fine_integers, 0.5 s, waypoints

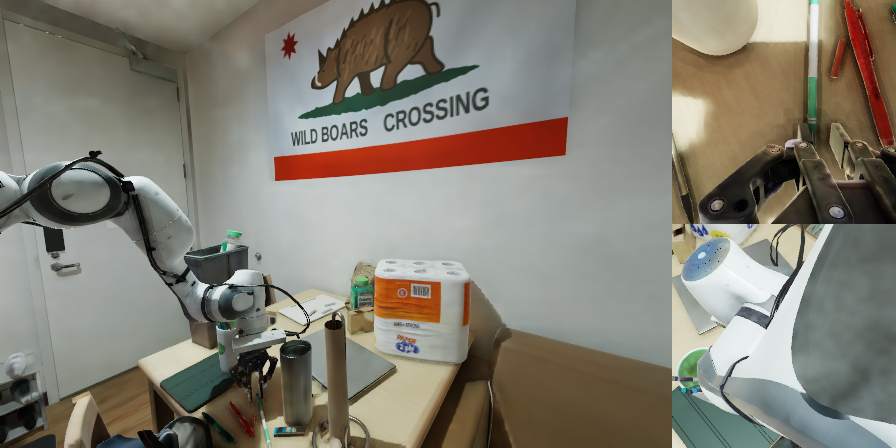R 584 14 17, -12 -23 -96, -92 40 2, 25. Camera 224 -624 575, 74 66 -11, 67 -75 -2
58422,1353,1671,15893,-24254,1887,2469

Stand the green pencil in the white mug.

58894,1491,1280,16079,-24403,1963,2476
